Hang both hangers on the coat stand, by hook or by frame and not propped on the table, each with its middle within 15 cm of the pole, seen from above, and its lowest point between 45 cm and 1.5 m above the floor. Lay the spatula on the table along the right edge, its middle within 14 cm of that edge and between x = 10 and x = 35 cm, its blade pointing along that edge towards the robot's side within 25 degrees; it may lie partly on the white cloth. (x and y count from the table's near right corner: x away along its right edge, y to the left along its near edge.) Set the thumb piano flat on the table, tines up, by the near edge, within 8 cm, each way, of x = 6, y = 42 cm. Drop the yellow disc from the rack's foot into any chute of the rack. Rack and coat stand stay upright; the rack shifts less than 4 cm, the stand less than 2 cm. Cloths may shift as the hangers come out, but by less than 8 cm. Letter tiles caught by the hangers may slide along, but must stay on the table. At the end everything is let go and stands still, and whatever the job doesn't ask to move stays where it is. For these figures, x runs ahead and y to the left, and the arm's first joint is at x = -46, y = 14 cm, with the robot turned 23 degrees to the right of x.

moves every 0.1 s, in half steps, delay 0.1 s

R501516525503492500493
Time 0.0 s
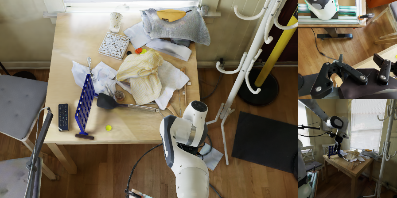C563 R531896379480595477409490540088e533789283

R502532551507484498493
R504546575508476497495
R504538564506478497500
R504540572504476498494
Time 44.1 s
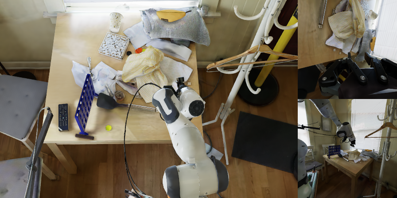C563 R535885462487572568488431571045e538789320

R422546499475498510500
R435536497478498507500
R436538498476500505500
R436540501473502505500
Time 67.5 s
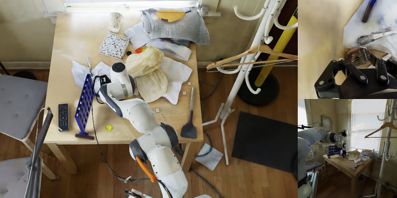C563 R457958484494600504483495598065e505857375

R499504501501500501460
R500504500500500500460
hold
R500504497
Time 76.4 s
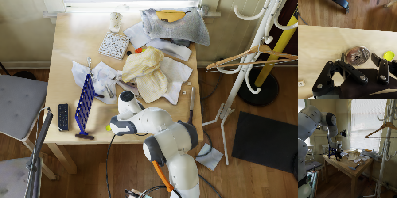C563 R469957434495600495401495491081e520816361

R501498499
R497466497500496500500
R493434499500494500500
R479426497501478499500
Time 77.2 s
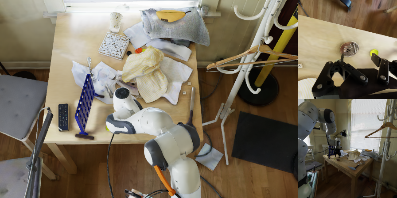C563 R462944434495600498405495469076e521811357

R438512505500446494492
R431522510500446494485
R427532511501446496492
R430536514501448496484
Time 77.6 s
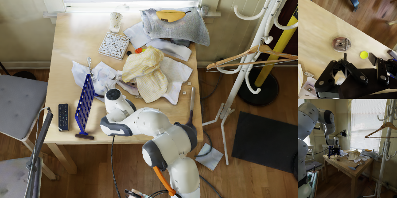C563 R453944433497600500417498444059e518813357

R435534514500454494491
R444530516498462496493
R460532517498474496500
R472536515498482496500
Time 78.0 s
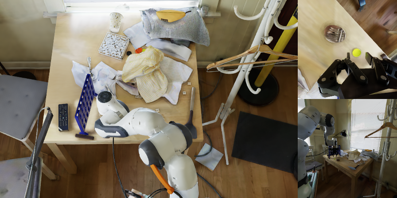C563 R445947433498600501431499428050e515816360

R482538513498490496500
R486536512497492497500
R485534513497494497500
R485534513497494497500
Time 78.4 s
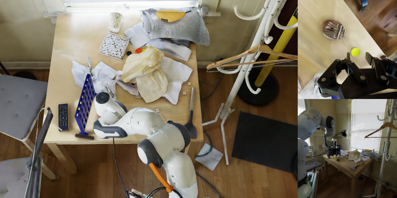C563 R444950433499600501434500425051e514819361

R484534512
R485528513
R486524512
R489518512
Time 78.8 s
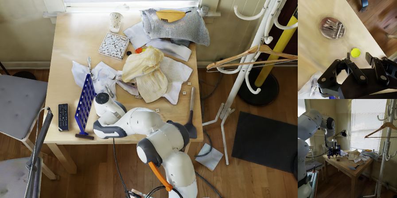C563 R444952433499600500435499424051e513821362

R491516513
R492516512
R492516512
R495516509
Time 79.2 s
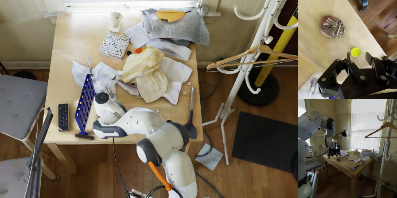C563 R443953434498600500436499423051e513822363

R497512506
R500506506
R502500504
R503496503
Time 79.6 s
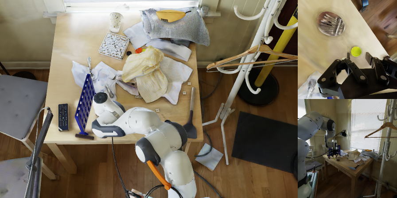C563 R442955435500600499436499423051e512824364

R503496500
R503498497
R503498497
R503498497
R503498497
R503498497
R503498497
R503498497
R503504497500500500494
R503510497500500500494
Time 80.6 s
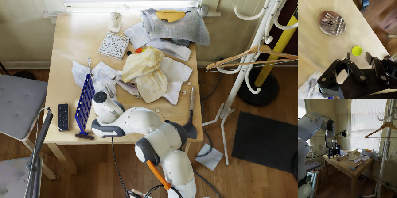C563 R442954435500600499436499423050e512824364

R503514497500500500495
R501520496
R500522497
R497524500
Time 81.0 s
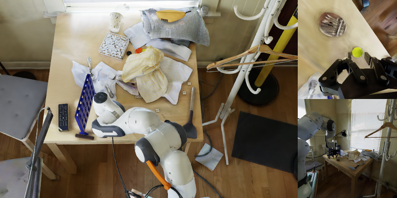C563 R443956435501600499436500423045e511824364

R496520502
R494516503
R493512505
R492508506
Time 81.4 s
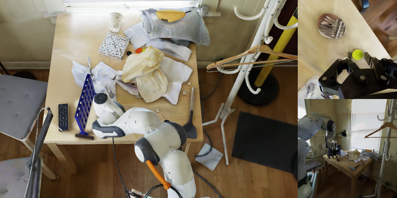C563 R444957434501600498436500423045e511825365

R492508506
R492508506
R493506505
R496504504
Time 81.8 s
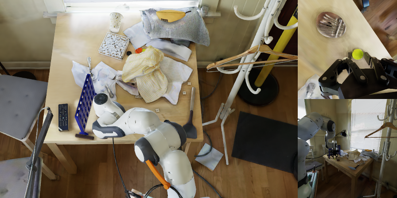C563 R443958434500600499436499423045e511825365

hold
hold
R499500501501500501460
R499500501500500500460
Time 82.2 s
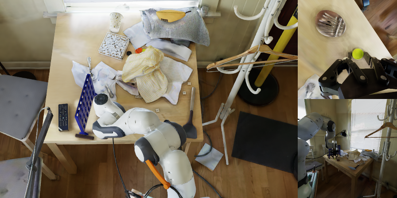C563 R443958435500600500436500423043e511826365

R500500500500500500460
R501502496500500500467
R501502496500500500472
R501502496500500500472
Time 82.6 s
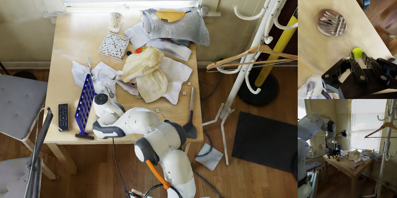C563 R443958435500600500436500423028e511825365

R501502496500500500472
R501502496
R501502496
R501502496
R501502496
R501476496
R501452496
R499432499505498510490
R496416502508496518490
R496412502511492529490
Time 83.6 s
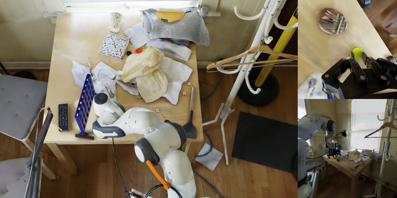C563 R441954437497600503437500423028e513823364

R501414501514488538490
R504420501516486542490
R506424500516486542490
R504424498516486542490
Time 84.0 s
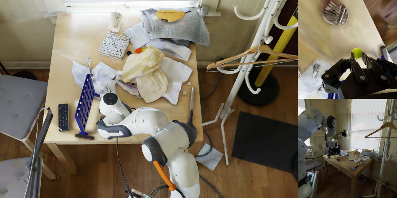C563 R439944439476596511441495419028e521817362

R500424500517484543490
R500424503519484542490
R500426506520484543490
R498428509520486543490
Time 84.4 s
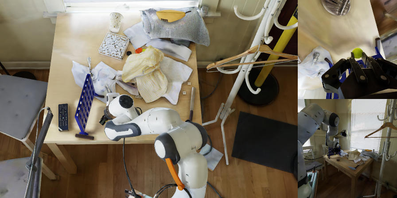C563 R438934440455588518448491415028e534816363

R495432512519486545490
R495450512513490533490
R495468512508492521490
R493480510505496513490
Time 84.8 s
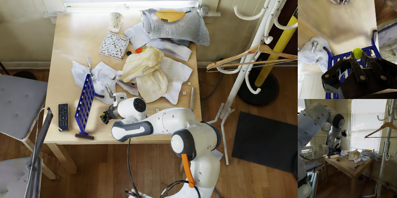C563 R439928441441578521454489412028e546818365

R490482507505496507490
R492482506504498504490
R498482509
R500486508
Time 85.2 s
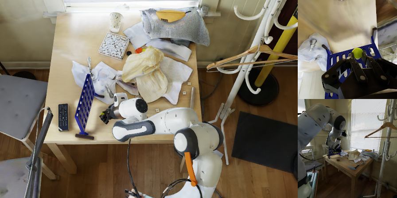C563 R437927441439576522455489411028e548819366

R505490507
R506496505
R503498503
hold
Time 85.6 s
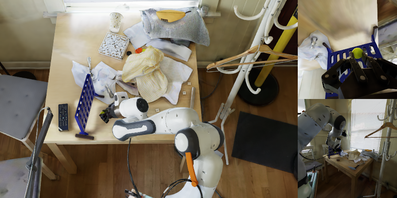C563 R437926442438575522455490411028e549819366

hold
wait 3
R490476507505494513490
R484452515512490528490
R477430522517488540490
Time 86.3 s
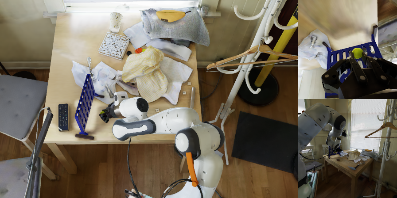C563 R436923442435573522458490410028e552821366

R476426529520488549490
R474424531522488553490
R469422531522486556490
R466418531522486559490
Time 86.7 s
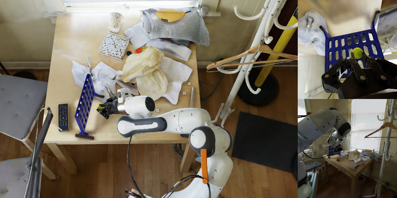C563 R433912445421556523466491406028e565833369

R465414535524488560490
R465412538522488561490
R465414538522488561490
R456424536521488557490
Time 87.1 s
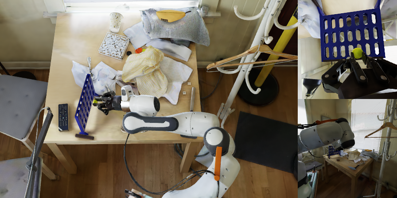C563 R428898448408532522475495403028e575855373

R449436535519488553490
R450458530513492542490
R456478524508494532490
R460494517507496522490
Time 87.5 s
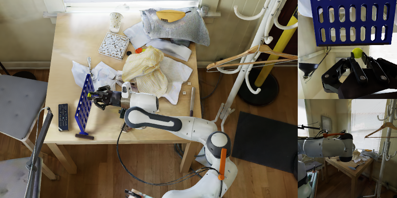C563 R422889452402510519480498402028e575876374

R465500514505496515490e466552507
R471502511503496511490e471532508
R472502510503496508490
R473502508503496506490
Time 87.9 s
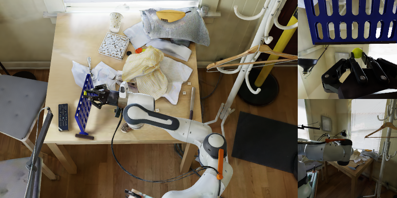C563 R418888453402503519481499402028e571883375

R475504507503496506490
R482508505
R487510505
R492512503
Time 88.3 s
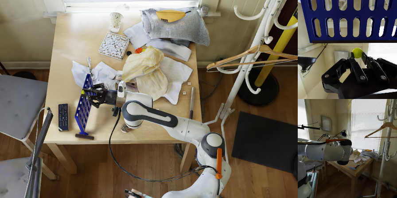C563 R416887453402501518482500402028e570884376

R493512502
R493512502
R493512502
R494508503
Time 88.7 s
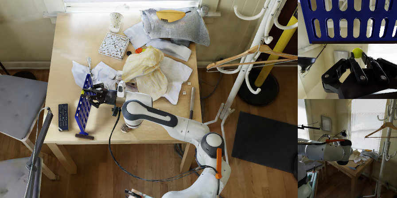C563 R416887453402500517483500402028e569884376

R496504502
hold
hold
hold
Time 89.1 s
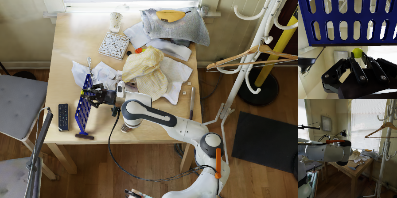C563 R415888454401500517483500401028e568885376

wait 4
R501502501
R499504504
R499506504
R499506504
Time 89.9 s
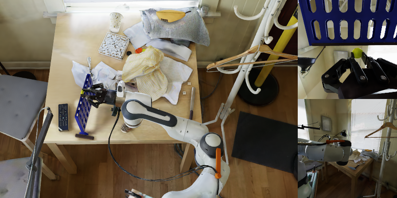C563 R415888454401500517483500401028e568885376

R499506501
R497508500e499480504
R497508500e499478504
R497506500
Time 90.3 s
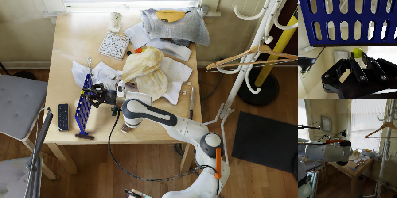C563 R415889454401499517483499401028e568885376

R497508500
R497510500
R497514500
R499518501
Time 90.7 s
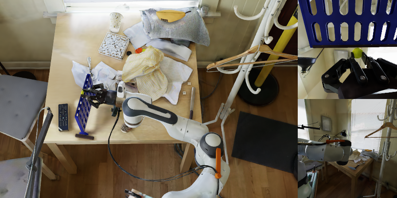C563 R415889454401498517483500401028e568885376

R499522501e499478504
R499526501e499476504
R499524499
R499516499
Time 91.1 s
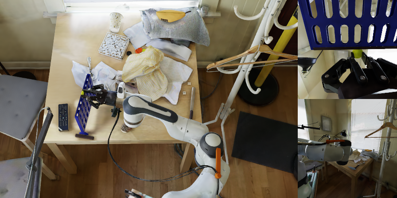C563 R415891454402497517483499402028e568885376

R499514499500500494490
R499512499500500494490
R499512499500500494490
R499512499500500494490
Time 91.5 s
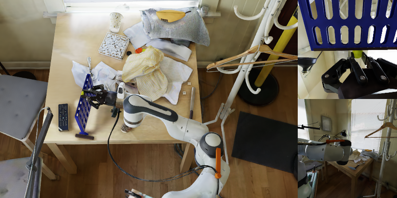C563 R415892454402497517483499402028e568884376

R500510500
R499508501
R500504503
hold
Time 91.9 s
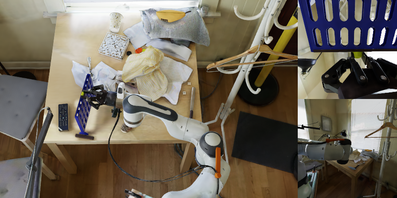C563 R415893454401499517483500401028e568883376

hold
hold
hold
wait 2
R500500500500500500518
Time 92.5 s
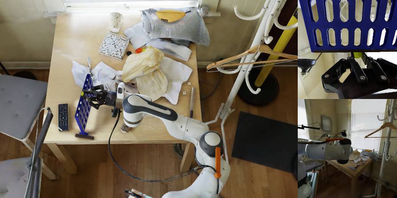C563 R415893454401500517483500401028e568882376

R500500500500500500518
R500500500500500500518
R500500500500500500512
hold
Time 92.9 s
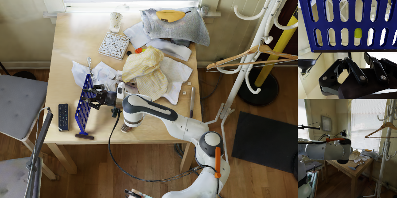C563 R415893454401500517483500401046e568882376

hold
hold
hold
hold
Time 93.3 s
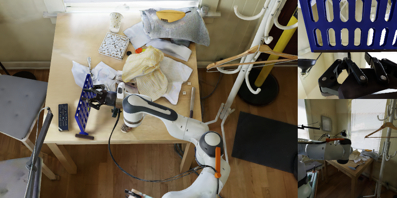C563 R415893454401500517483500401046e568882377

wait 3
R506484500
R513470498499500499500
R528462496497500489500
R544456491495500476500
R560458485494500465500e542320484
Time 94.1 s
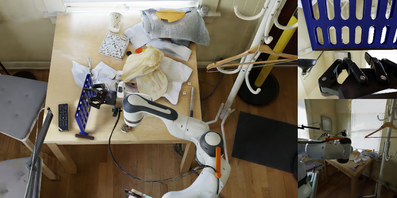C563 R416890455402502517483499402046e569876376

R570468477493500455500
R573484474492500449500
R570498472491498448500
R561508472492498452500
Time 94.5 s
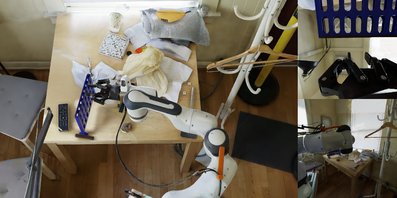C563 R424882455404519518481500402046e573855374

R546514474493496463500
R540516474495496470500
R534514475492496476500
R532512475492496479500
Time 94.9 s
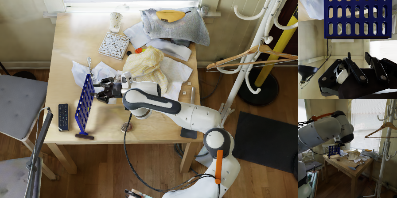C563 R429882454407533518481501402046e572837369

R532508475494496480500
R530506476494496480500
R530506476494496480500
R527506476494496483500
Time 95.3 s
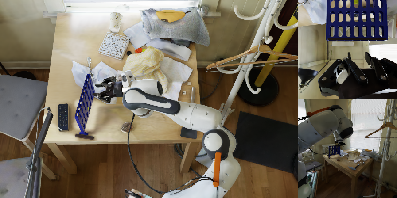C563 R432882454410540518481501402046e571830366

R522508476495496487500
R515510478494496492500
R512512478494496495500
R509512478494496497500
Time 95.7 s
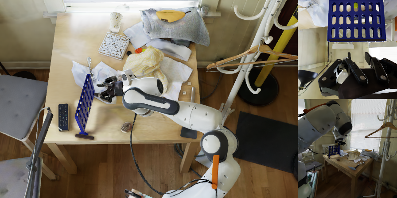C563 R434881454412544518481502402046e570826364

R508512480496496499500
R506508484
R505504488
R501498493
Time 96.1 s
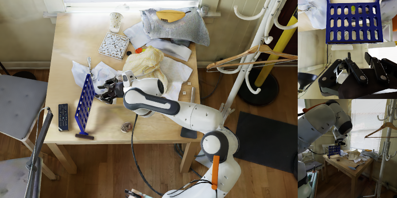C563 R435883451412545516482499402046e570825363

R498496496
R497494497
R497494500
R497494500
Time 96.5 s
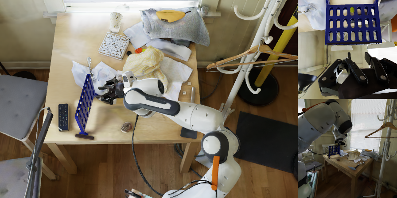C563 R435883451412546516482499402046e570824363

R497494500
R499496501
hold
hold
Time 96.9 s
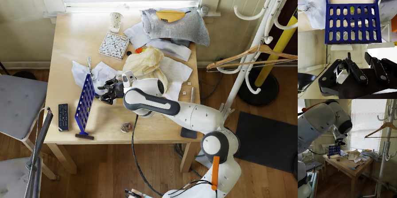C563 R435883451412545515483500402046e570824363

hold
hold
hold
hold
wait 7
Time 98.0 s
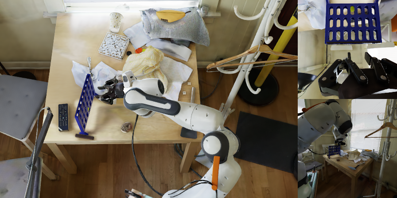C563 R435883451412545515483500402046e570825363

hold
hold
hold
hold
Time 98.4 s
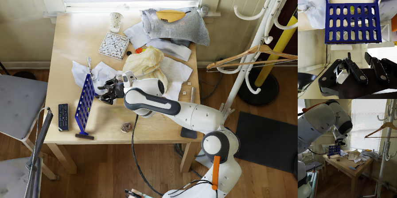C563 R435883451412545515483500402046e570825363

done
